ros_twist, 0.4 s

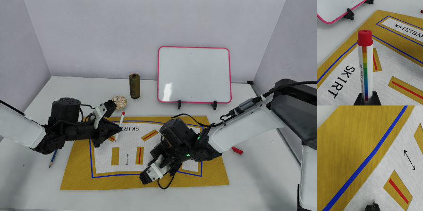R 221 -4 16, 24 60 -76, 56 55 62, 0. L 311 117 98, 44 -80 -40, -88 -47 -1, 9. Camera -178 16 620, 76 -6 -65, -5 -100 4

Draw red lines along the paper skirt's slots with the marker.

right_twist: {linear: {x: -0.002, y: 0.000, z: 0.000}, angular: {x: 0.00, y: -0.01, z: 0.00}}
right_gripper: {position: 0.000}
left_twist: {linear: {x: 0.000, y: 0.000, z: 0.000}, angular: {x: 0.00, y: 0.00, z: -0.02}}
left_gripper: {position: 0.000}
